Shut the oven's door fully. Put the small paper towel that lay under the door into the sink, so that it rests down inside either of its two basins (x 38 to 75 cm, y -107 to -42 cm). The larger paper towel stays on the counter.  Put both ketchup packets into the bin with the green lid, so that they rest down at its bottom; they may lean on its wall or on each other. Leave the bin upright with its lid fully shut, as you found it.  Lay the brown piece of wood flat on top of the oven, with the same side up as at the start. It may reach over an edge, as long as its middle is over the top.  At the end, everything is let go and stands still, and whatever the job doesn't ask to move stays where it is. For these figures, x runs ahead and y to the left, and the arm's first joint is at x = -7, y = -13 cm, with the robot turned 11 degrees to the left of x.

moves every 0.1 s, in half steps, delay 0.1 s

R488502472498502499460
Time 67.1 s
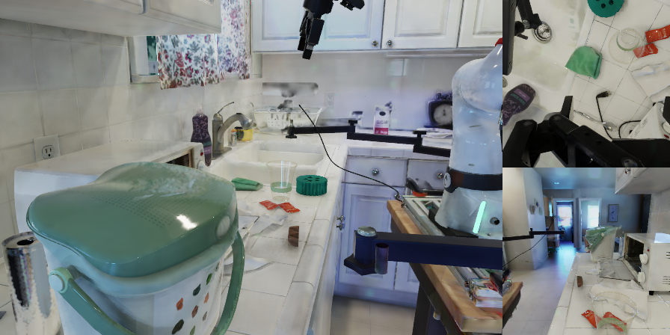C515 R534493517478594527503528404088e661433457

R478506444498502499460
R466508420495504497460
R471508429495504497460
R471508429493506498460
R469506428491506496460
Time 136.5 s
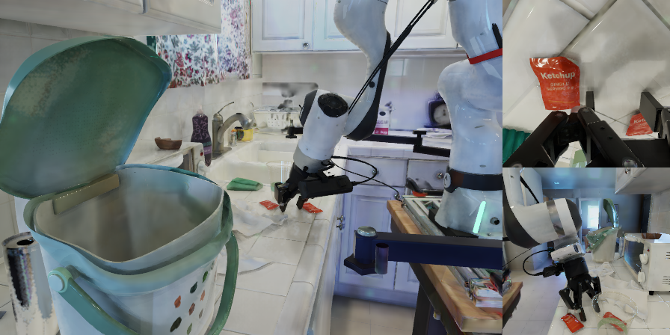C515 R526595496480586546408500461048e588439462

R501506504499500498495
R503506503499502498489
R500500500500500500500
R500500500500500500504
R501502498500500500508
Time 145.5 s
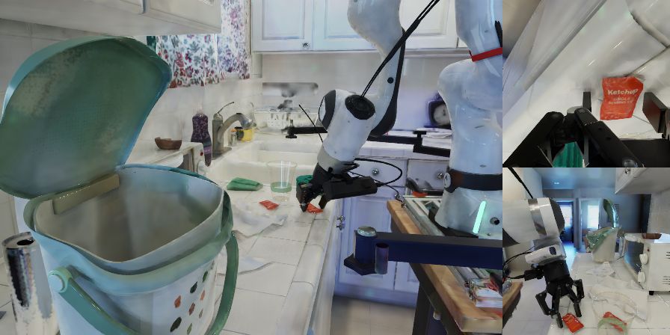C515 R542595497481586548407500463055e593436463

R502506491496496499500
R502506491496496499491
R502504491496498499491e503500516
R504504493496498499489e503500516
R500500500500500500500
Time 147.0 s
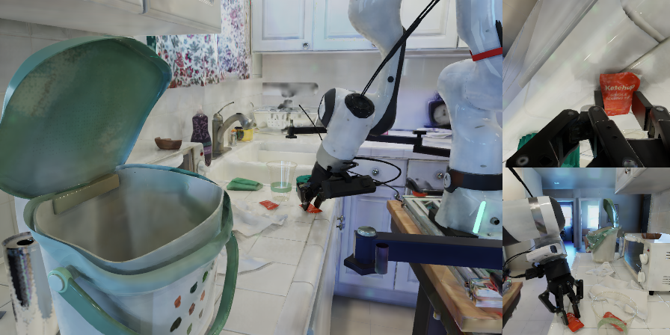C515 R541594497480585548407500462035e595435463

R506492498500500500465
R504496501
hold
hold
hold
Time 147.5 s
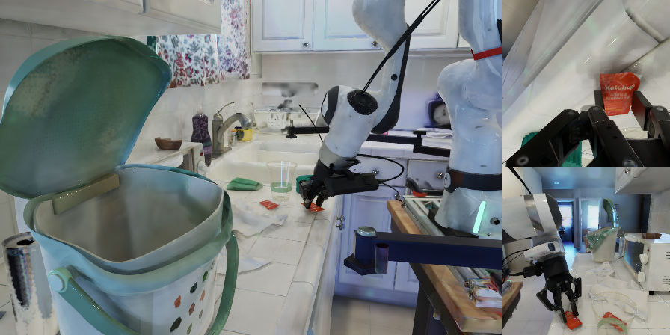C515 R542593496480586547407499462034e597434464

R499480498
R500460494
R509422474
R517390458
R518406461
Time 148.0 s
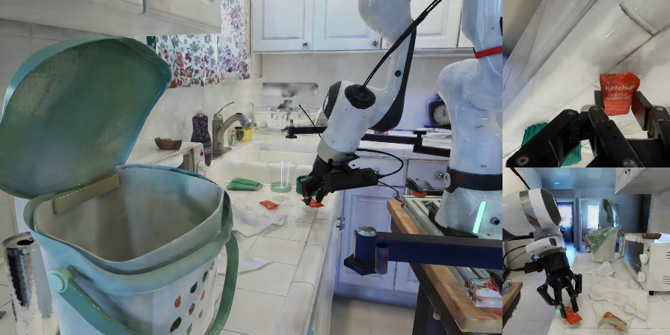C515 R541588495482586548407501463034e603432465

R517434472
R515464487
R510486497
R505496503
R499500504
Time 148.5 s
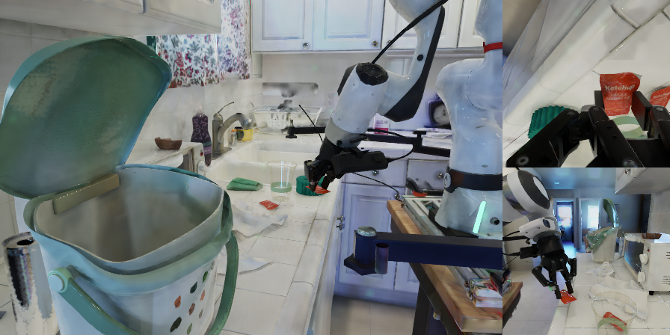C515 R544578490480586547408499462034e621428468

R497500505
R497500503
R497500503
R497500503
R497500503
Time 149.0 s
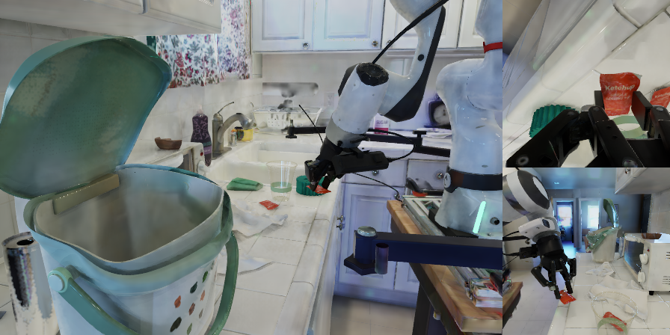C515 R544578490480586548408500462034e621428468

R497500503
R496500501
R496500501
R496500499
hold
hold
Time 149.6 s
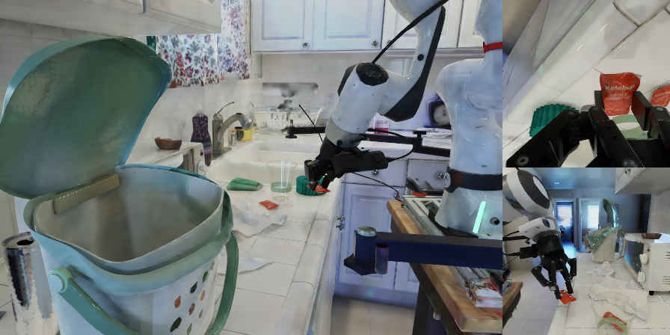C515 R544578490480585548407500462034e621428468

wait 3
R475490486500498500490
R451478475500496500490
R431466464500492500490
R439470468502492499490
R438470464502492499490
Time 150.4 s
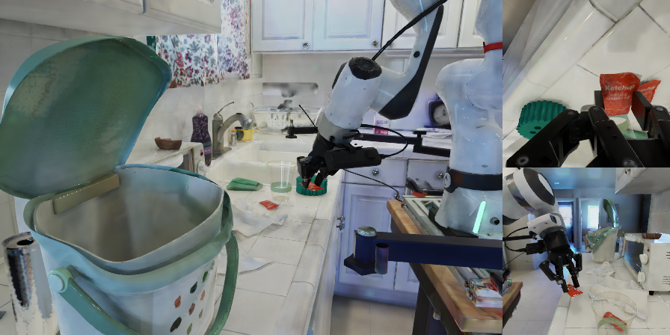C515 R537574487479586547408499461034e620428467

R439468461502490499490
R431464455502490499490
R444470464502492499490
R445470460501492498490
R445468453501492498490
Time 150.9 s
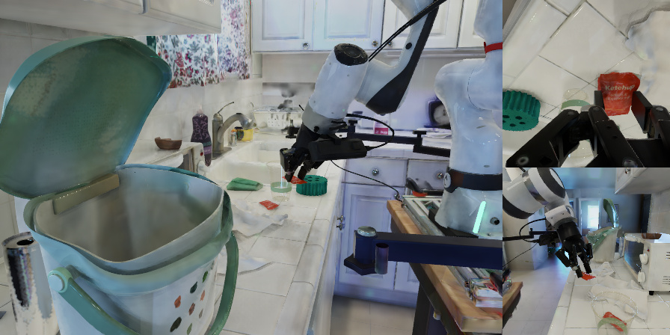C515 R526568480476585546410497457034e619428465

R438462445499490498490
R449468454499492498490
R453468451499490498490
R453468447499490496490
R450464435497490497490
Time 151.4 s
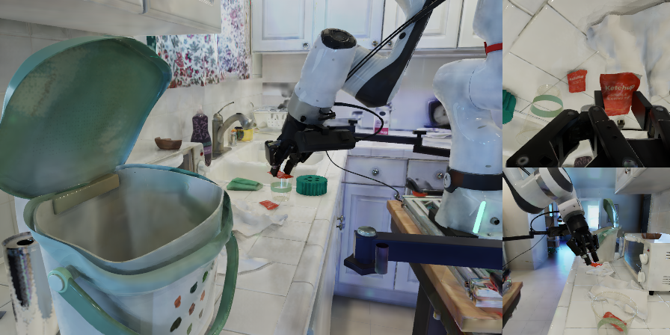C515 R516562471473586543412496453034e617428463

R458470448497492497490
R461468443497490497490
R463468438497490497490
R460464428495488497490
R468470440497490497490
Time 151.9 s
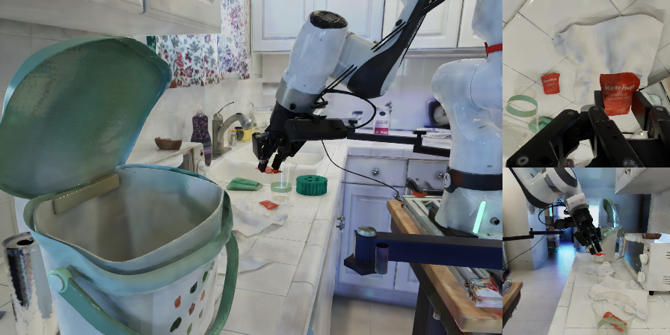C515 R508556459472588538414495448034e616428461

R470470438497490497490
R472468433495490497490
R471464423493488496490
R477470436495490497490
R479468433494488495490
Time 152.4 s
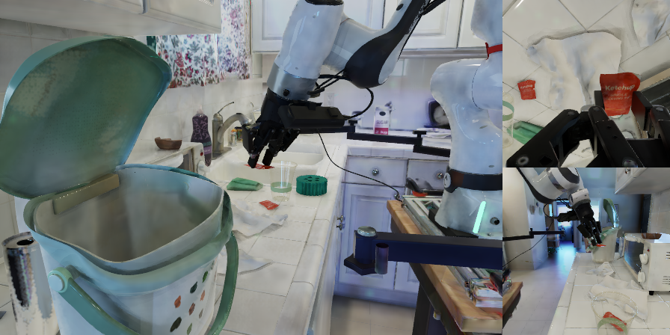C515 R503550446470590532418493444034e615428459

R481468428494488495490
R480464418493486496490
R485470434494490495490
R486470431494488495490
R490468428493488496490
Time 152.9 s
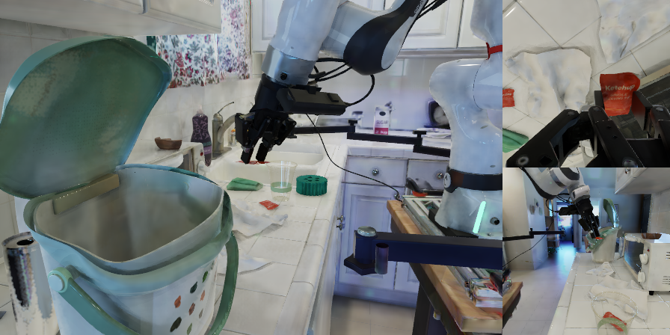C515 R499545432469592525422491438034e615428457

R489466418491486496490
R493470433493488496490
R496470430493488496490
R497468426492488494490
R499464417492486494490
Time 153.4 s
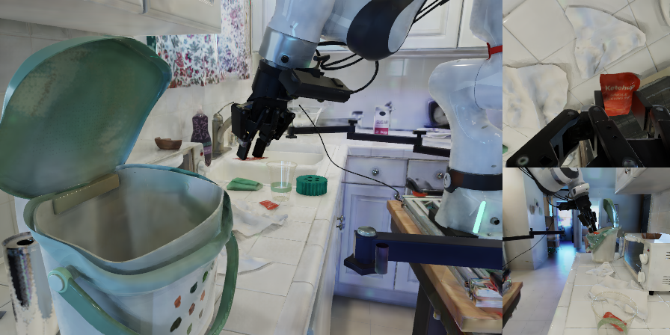C515 R498540418469593517426488434034e614429455

R499468432494488495490
R500468429493486496490
R503468424490486495490
R505466417490484495490
R503470432492488494490
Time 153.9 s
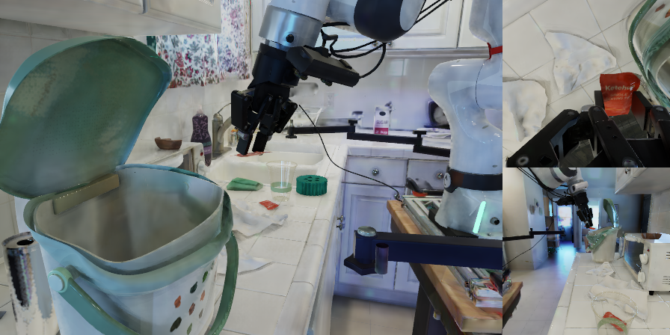C515 R499535403470595509431485429034e614429453

R495470431492486494490
R485470425491484492490
R476468417490482493490
R478474431492486494490
R465476435493486492490
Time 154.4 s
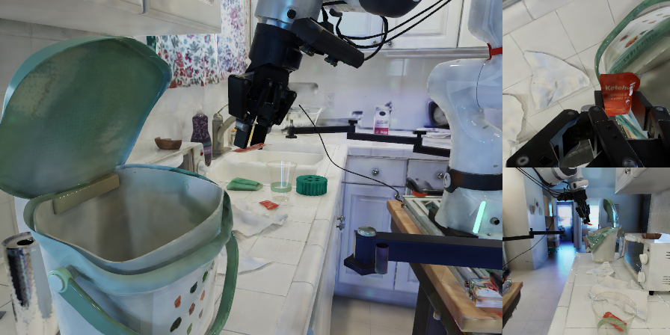C515 R498529389473596499437481424034e611430450

R451480437493484490490
R434478432493482490490
R440482444495484491490
R433494449495486491490
R427504450495484491490
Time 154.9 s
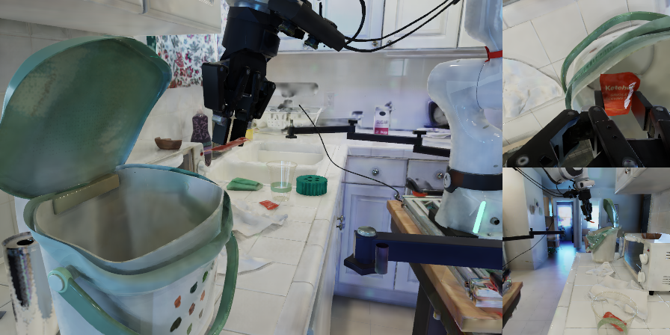C515 R490526378478597492443480420034e604433444

R418510447495484489490
R431508457496488493490
R439530461498490494490
R450550464498492494490
R456566465498492494490
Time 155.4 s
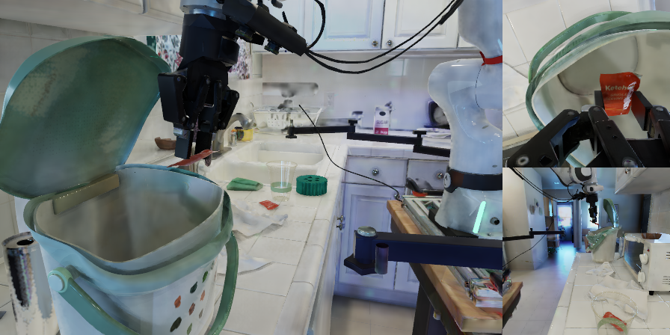C515 R479531371483598488448480417034e592440437

R465552473499494496490
R469556478
R471560479
R473570479
R476556482
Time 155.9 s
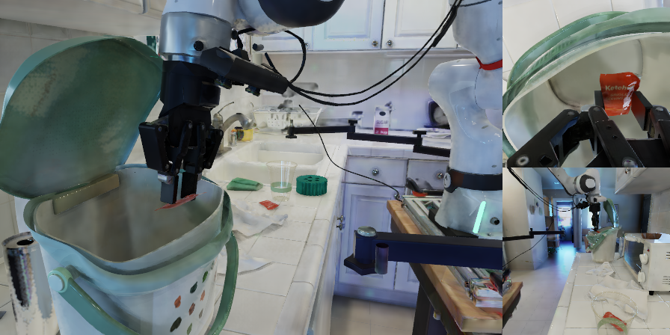C515 R475545367487598488449483416034e584448432

R476562482497498505490
R474564483497498505490
R474572481497498505490
R477558484
R476558482
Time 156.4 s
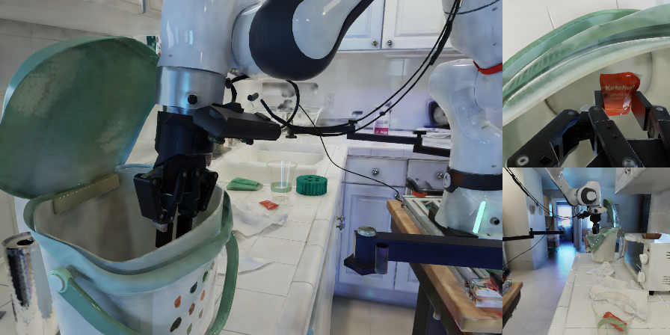C515 R473560365487598488449483416034e579454429

R474554483
R474550483
R477544484
R477536486
R480520487
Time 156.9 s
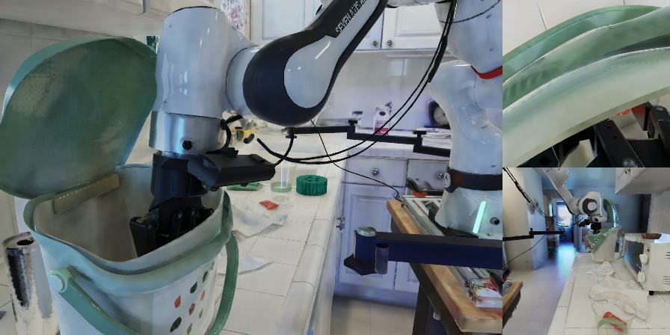C515 R471572363487598488449483416034e574460426

R480514489
R482508489
R483506490
R485506490
R485508490
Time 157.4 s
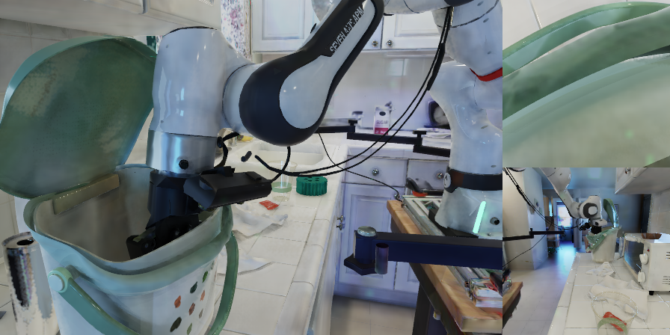C515 R470577362487598487449483416034e572464425

R485508490
R485504492
R485498492497498505515
R486494494497498505515
R486490494497498505515e504502491
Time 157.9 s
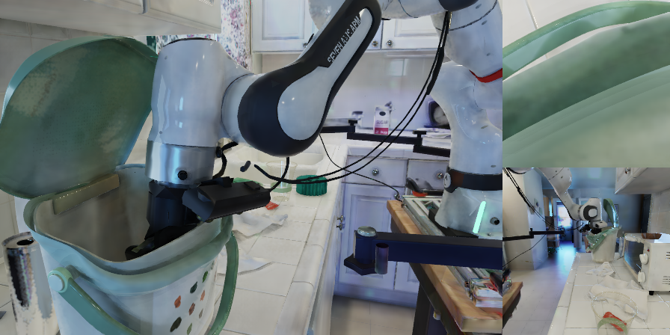C515 R470580362487598487449482416037e571465425

R486488496499498504509e505500490
R488488495
R490490495
R494496495
hold
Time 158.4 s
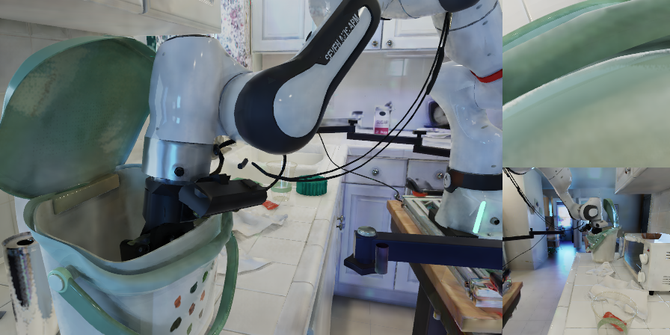C515 R468579361486598486450481416049e571466424

hold
hold
hold
hold
hold
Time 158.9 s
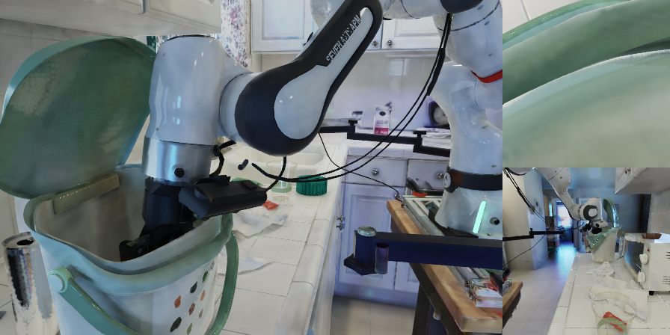C515 R468579361485598487450481415049e572465423

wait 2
R508452506
R516406512
R525362520
R538334531
R550326537
R558330543503500495500
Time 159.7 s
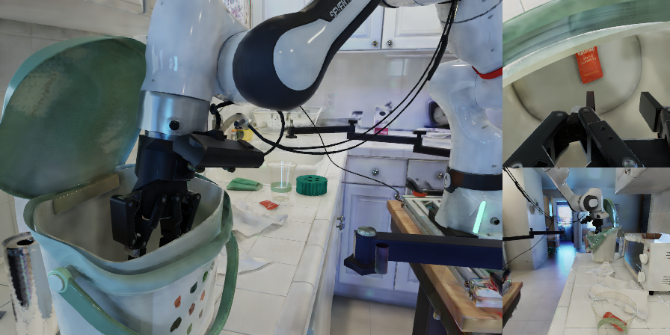C515 R466561361483597485451478416049e576459426

R567344558505500494500
R571358571505500494500
R574404591507500494500
R576446605507500496500
R577480615507498496500
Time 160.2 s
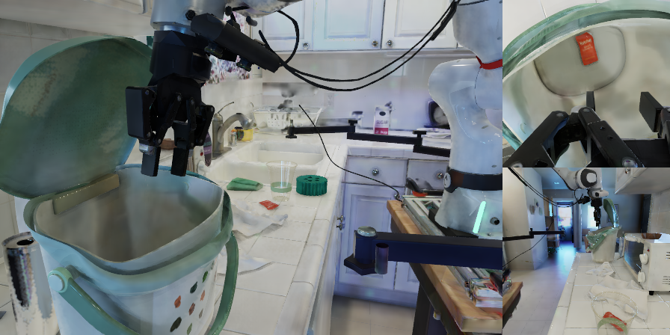C515 R472533368483597483450477416049e586445434

R567498595507498496500
R565504594505500496500
R563504594
R562504601
R556502586
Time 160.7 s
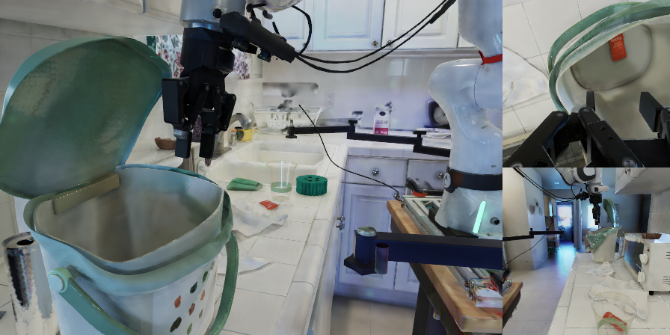C515 R479532383486598486450480416049e594438441

R557502588505502503506
R557504590506504505506
R560506599507504504500
R554504584507502504500
R553506589510504505500
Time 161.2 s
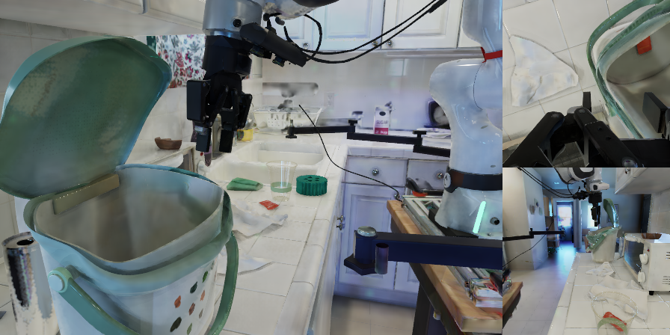C515 R485534398485598487447481417055e601433448

R552508593512508507500
R552514601514510506500
R547510584512510505500
R546512587514512506500
R545512589517516508500
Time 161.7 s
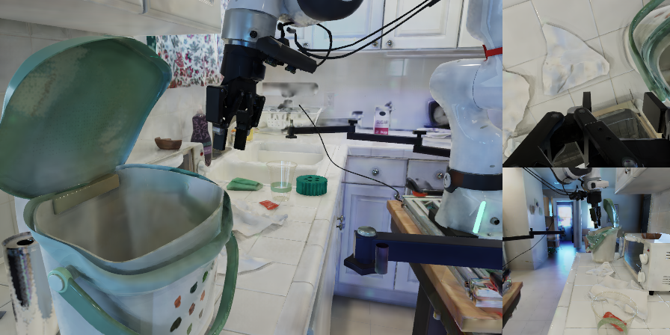C515 R490536412482598493445484418055e608430453

R545516599517518510500
R542514580515516508500
R542516581515516508500
R542520586515516510500
R542524596518518511500
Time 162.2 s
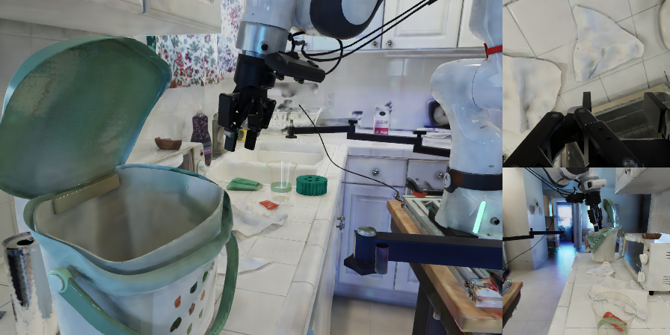C515 R494539427479598504438490422055e612429457

R539520578513514509500
R539522578513516509500
R540524580513516509500
R541530590515518510500
R536526573513514509500
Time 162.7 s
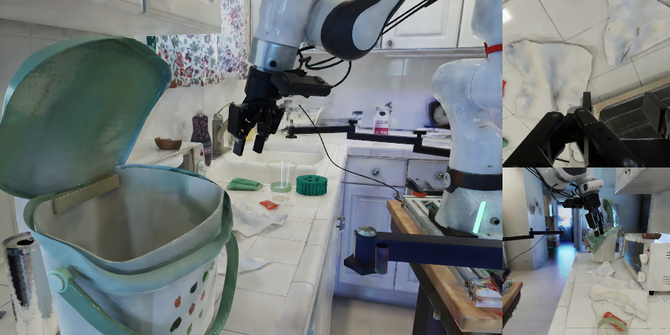C515 R497544441476596515431494428055e615428459

R536530573513514509500
R536532575513514511500
R539538584515516510500
R535532569513512509500
R535534569511512509500
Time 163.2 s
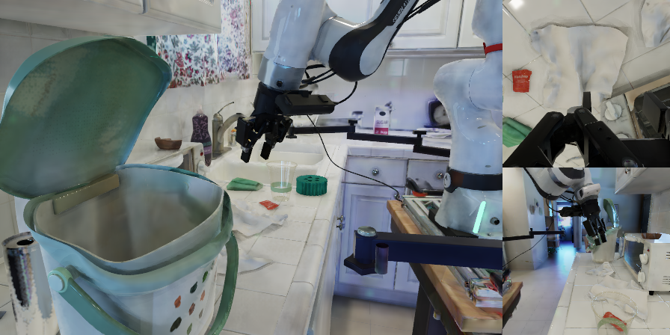C515 R501551455474593525425497434055e616428461

R533538570513514509500
R534544580513516511500
R529540563510512507500
R527544563510512507500
R526548567510512507500
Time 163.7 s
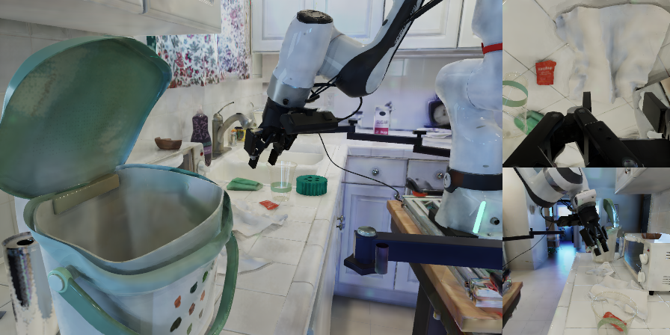C515 R505557468473590535420499440055e615428462

R526554576513514509500
R524548562510512507500
R524550562510512507500
R524552562510512507500
R526556567511512509500
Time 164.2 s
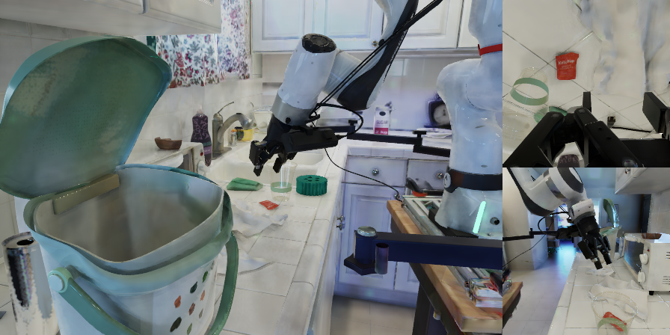C515 R509565480473586544415501447055e609430462

R523548558508510506500
R521546552506510507500
R517538543506508507500
R511532538506506507500
R508528535506506505500
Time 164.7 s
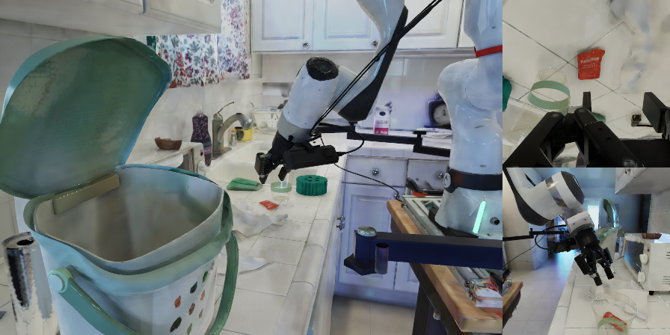C515 R513573490474582551412501453055e603432462

R504524530504504505500
R501518527504504505500
R503516524504502505500
R502514522504502505500
R502514522504502505500
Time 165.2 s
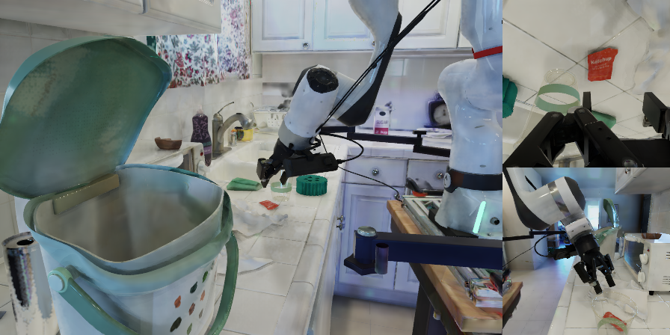C515 R514577495475580554410501456055e599433462

R504514522
R503512518
R502508514
R500504508
R500502506
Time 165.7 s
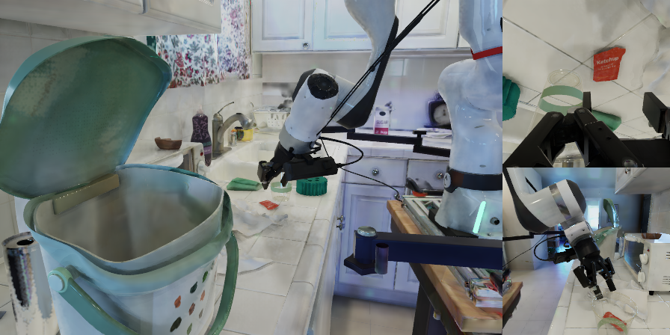C515 R514579497475579555410501457055e597434462

R500500506
R501502504
hold
hold
hold
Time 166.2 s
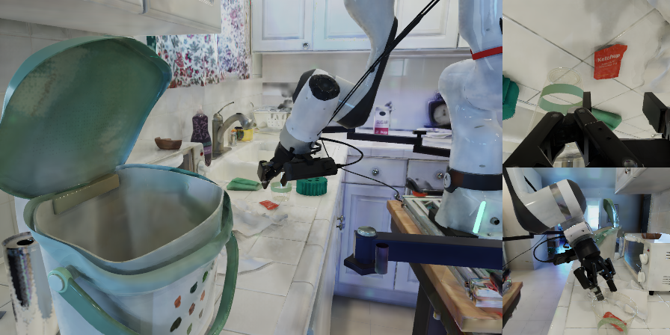C515 R514579498473579555410500457055e597434463

hold
hold
hold
hold
hold
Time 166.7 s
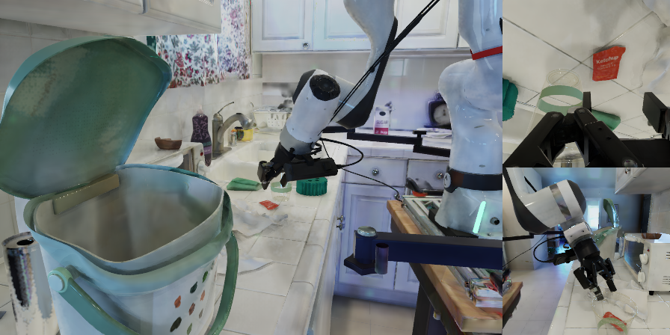C515 R514579498473579555410500456055e596434463

hold
R498520509
R494540516
R490558522
R483570528
R479566527
R476560526
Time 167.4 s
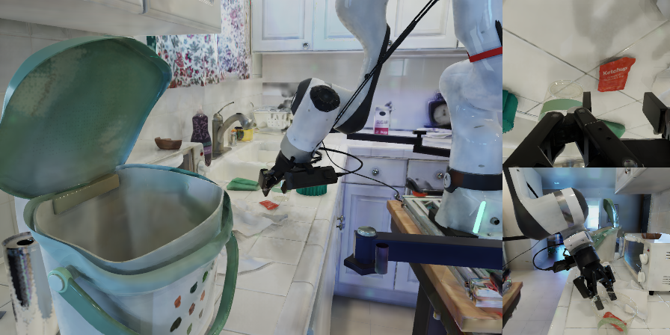C515 R515586500473579555410500456055e591437463

R478546519
R481536512
R483526507
R485518504
R487512504
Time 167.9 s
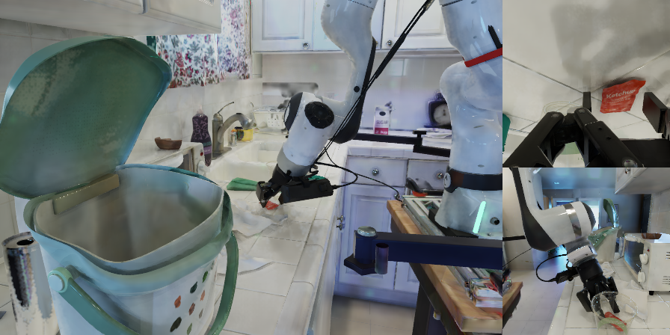C515 R513594503474579555410500457055e582442463

R488510503
R488508503
R490508503
R490506503
R492506502
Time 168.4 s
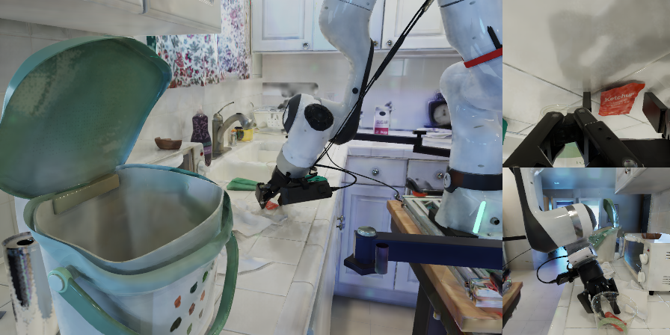C515 R513595503473579555410500457055e581443462

R492506502500500500491
R492504502500500500491
R494504502500500500489e496504509
R502500499500500500495e503498510
R502500499502500499487
R500500500500500500500
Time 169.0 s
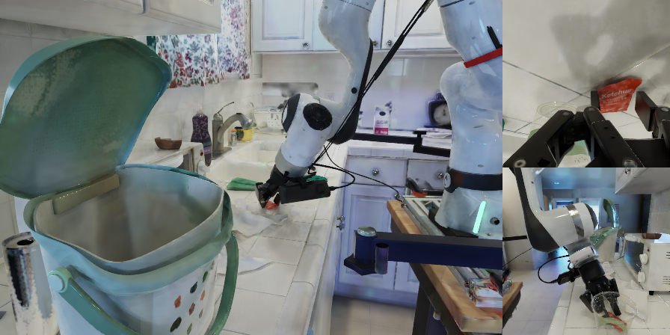C515 R512594503473579555410499457041e581443463

hold
R502498499500500500506
R502498499500500500506
R502498499500500500464
R502496499500500500460
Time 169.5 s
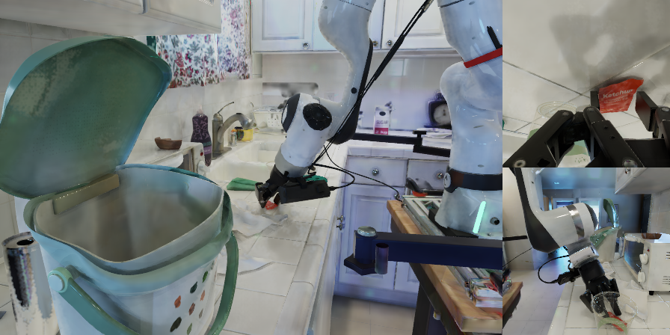C515 R512594504473579555410499457040e581443463

R503496497500500500461
R503498497500500500464
R503498497500500500464
R503498497500500500464
R503498497
R503498497
R503498497
R503498497
R500476494
R499456488
R492416471
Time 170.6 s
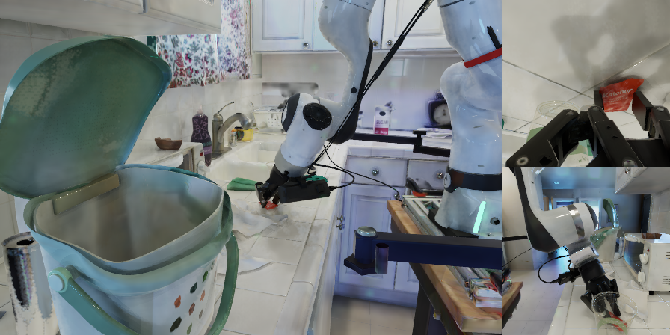C515 R511594504473579555410499457035e582443463

R484380453
R492390457
R508416471
R526450488
R533472499505502494490
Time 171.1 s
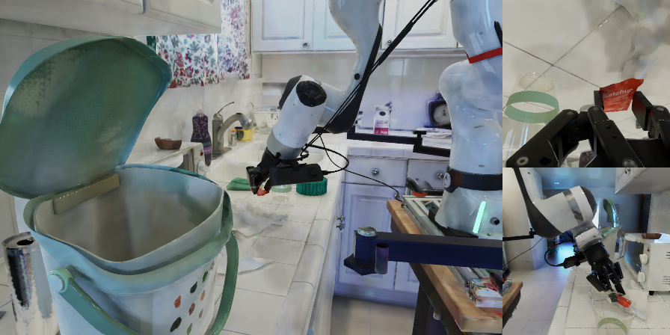C515 R505582498470579553410496456035e589438462

R530482502505502494490
R521482500
R510484497
R503488497
R499492498
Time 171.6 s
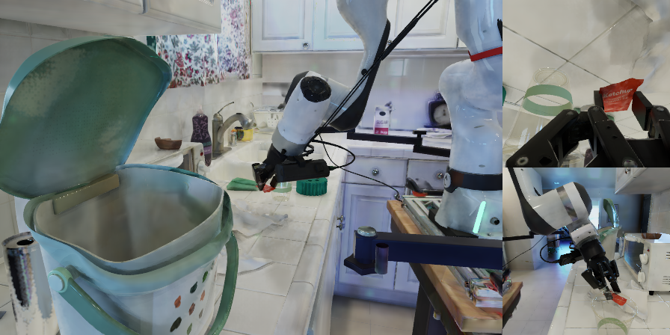C515 R509579498473579555410499457035e593436462

hold
R496502501
R496504501
R496504501
R496504501
R496504501
R496504501
R496504501
R496504501
R496504501
R496504501
R496504501
R496502501
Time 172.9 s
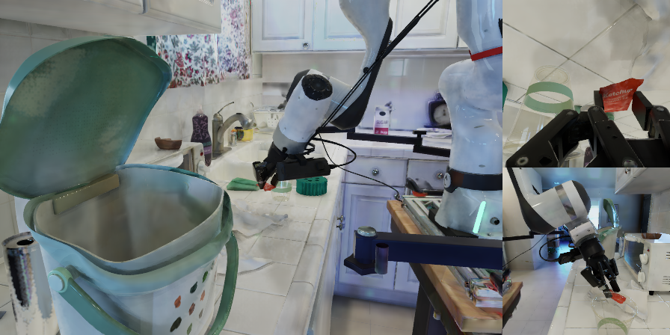C515 R510578498473579555410499457035e595435462

R496502501
hold
hold
hold
hold
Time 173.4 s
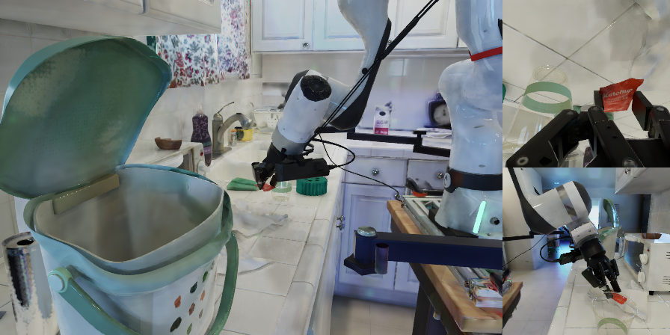C515 R509579498473579555410499457035e594435462

hold
R495474460496500499490
R487448420493498498490
R479422385491496496490
R479402371491494496490
R485394369489492497490
R489394374488492495490
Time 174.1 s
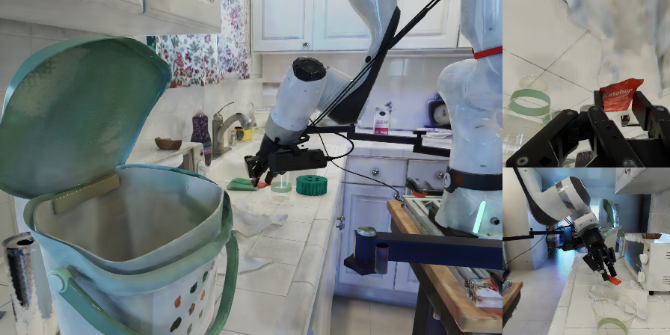C515 R505571481474583550410497457035e600433460

R490398380486490494490
R489402382483490492490
R490416395483488492490
R492428409486488494490
R494438421486488494490
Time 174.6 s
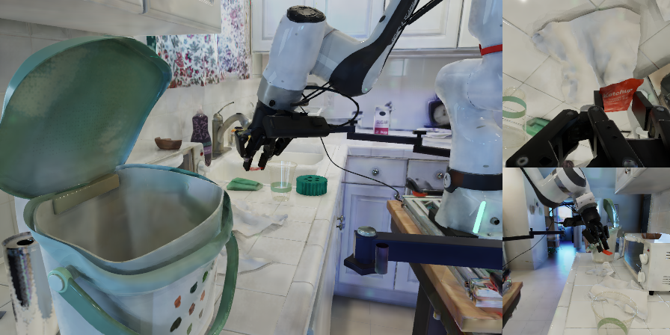C515 R500554456474589538412494453035e610429458

R499456446490492495490
R498458444490490495490
R497458438488488493490
R495452424484486494490
R497458440488490495490
